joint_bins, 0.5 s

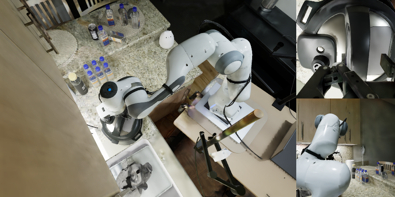R joints 34 24 31 -91 -14 112 -50, 337 575 503, 0 -1 -100, -88 -48 0, 60. Camera 22 690 1454, 28 -28 -92, -72 -69 0

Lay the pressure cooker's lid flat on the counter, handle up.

128 131 127 125 126 134 129 173
